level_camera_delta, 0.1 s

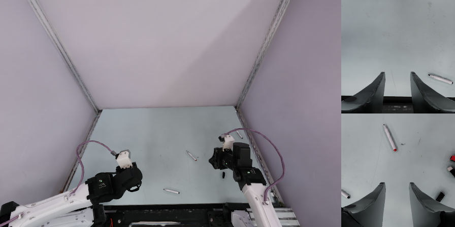R 197 707 324, -36 62 70, 93 25 26, 35. L -195 717 252, 6 70 71, 97 -21 12, 35. Camera 864, -3 74 68, 100 3 0

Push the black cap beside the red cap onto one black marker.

R508499505499485491499 L527499498499487500499
